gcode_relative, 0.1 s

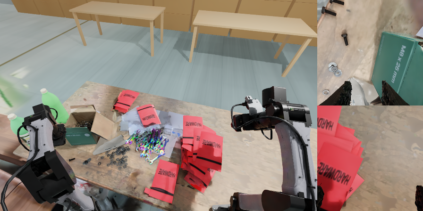R 274 -347 323, 50 2 -87, 1 -100 -1, 94. L 313 512 188, 23 19 -95, 94 20 27, 33. Camera -123 46 867, 70 -3 -71, -5 -100 0

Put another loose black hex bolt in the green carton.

T2 G91 G1 X-2.1 Y1.3 Z-13.2 A-0.7 B0.1 C0.8 S34.1
